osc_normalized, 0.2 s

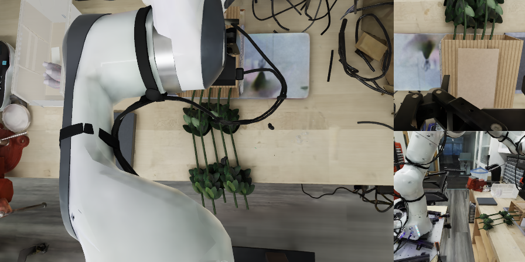R 693 80 241, 0 0 -100, 3 100 0, 88. Camera 469 -8 865, 12 15 -98, 2 -99 -15

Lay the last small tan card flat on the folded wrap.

[0.004, 0.001, -0.007, 0.000, 0.000, 0.000, -1.00]
